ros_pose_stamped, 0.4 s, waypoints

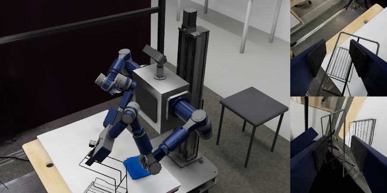R 490 179 305, 66 25 -71, -61 -38 -69, 40. L 593 237 313, 45 -36 -82, -63 -78 0, 40. Base. Head 0 48. Camera 984 1292 1402, -45 -69 -56, -84 54 0
right_pose: {position: {x: 0.4899, y: 0.1794, z: 0.3055}, orientation: {x: -0.797, y: 0.470, z: -0.237, w: 0.295}}
right_gripper: {position: 0.0399}
left_pose: {position: {x: 0.5931, y: 0.2365, z: 0.3133}, orientation: {x: 0.898, y: -0.318, z: 0.285, w: 0.102}}
left_gripper: {position: 0.0395}
base: {forward: 0.0000, left: 0.0000, turn_left: 0.000}
head: {pan: 0.000, tilt: 0.837}

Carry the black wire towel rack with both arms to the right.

right_pose: {position: {x: 0.4952, y: 0.1822, z: 0.2850}, orientation: {x: -0.790, y: 0.475, z: -0.247, w: 0.299}}
left_pose: {position: {x: 0.6030, y: 0.2441, z: 0.2810}, orientation: {x: 0.864, y: -0.403, z: 0.207, w: 0.218}}
base: {forward: -0.0001, left: -0.0002, turn_left: 0.000}
head: {pan: 0.000, tilt: 0.835}
